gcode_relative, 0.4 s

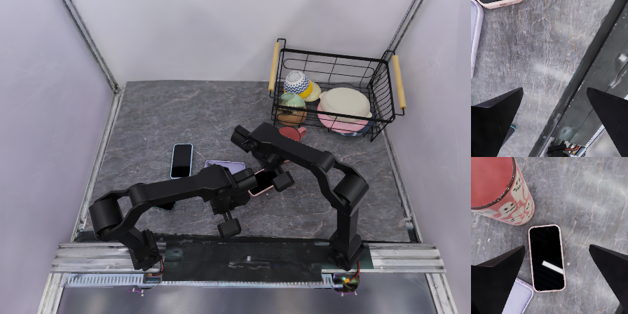R 268 -112 102, 17 -33 -93, -90 -43 -1, 86. L 118 68 87, -1 1 -100, -93 -35 0, 85. Camera -165 3 949, 49 2 -87, 1 -100 -2

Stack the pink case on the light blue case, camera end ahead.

T1 G91 G1 X-3.8 Y-99.4 Z3.1 A9.6 B5.0 C-15.9 S86.0
T2 G91 G1 X75.7 Y-68.6 Z-24.9 A-0.2 B-0.4 C5.7 S85.6
